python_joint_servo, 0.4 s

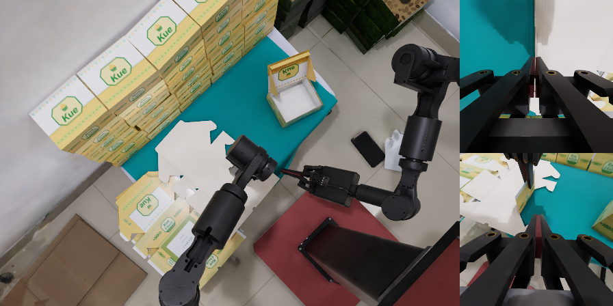R joints -44 93 -7 -94 -12 88 107, 310 -32 101, 69 32 -64, 42 -91 0, 0. L joints 17 89 -2 -53 115 -65 -86, 444 60 61, 22 3 -98, -9 100 1, 1. Camera 378 154 1204, 9 -9 -99, -70 -72 0
right.servo_j([-0.765, 1.624, -0.122, -1.643, -0.218, 1.540, 1.869])
right.gripper.move(0.000)
left.servo_j([0.296, 1.556, -0.040, -0.920, 1.999, -1.129, -1.504])
left.gripper.move(0.001)

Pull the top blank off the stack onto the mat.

right.servo_j([-0.759, 1.677, -0.094, -1.577, -0.205, 1.518, 1.846])
left.gripper.move(0.000)
